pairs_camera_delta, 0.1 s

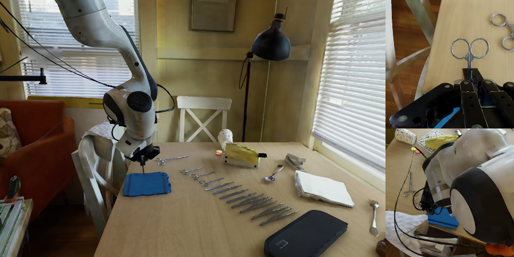R -196 130 935, -14 61 78, 97 -8 24, 4. Camera 432, 3 -96 -27

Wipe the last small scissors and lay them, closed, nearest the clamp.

position x=-10 y=+3 z=+23 rotation rx=-1.1 ry=+0.7 rz=+1.2 grip=-4
